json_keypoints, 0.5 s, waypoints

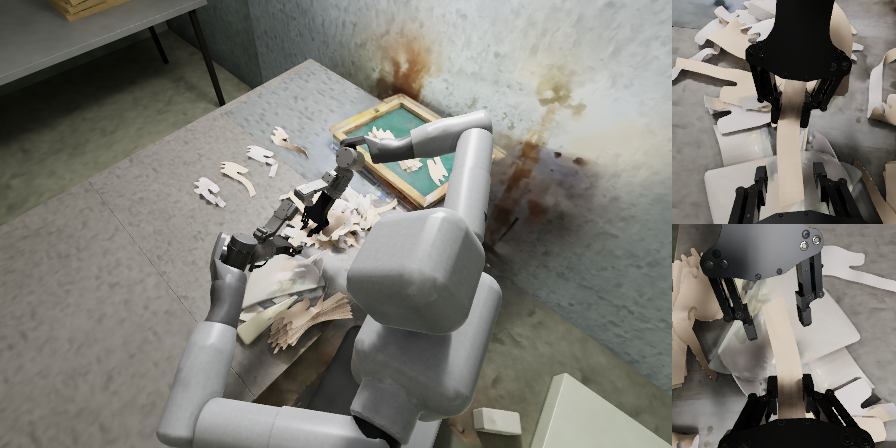R 389 -192 156, 21 68 -70, 96 -29 0, 22. L 399 -130 166, -5 -64 -76, -100 7 0, 45. Camera 48 234 1023, 27 -48 -84, -87 -49 0
{"right": {"points": [364.2, -273.8, 239.9, 369.1, -186.1, 155.5, 409.7, -198.4, 155.7]}, "left": {"points": [404.7, -52.6, 257.8, 366.8, -127.7, 166.2, 431.5, -132.3, 166.2]}}

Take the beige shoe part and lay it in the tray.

{"right": {"points": [353.8, -295.8, 240.7, 375.3, -212.8, 156.2, 394.0, -220.0, 156.3]}, "left": {"points": [449.7, -6.7, 285.3, 432.5, -89.6, 194.1, 497.7, -76.8, 194.3]}}
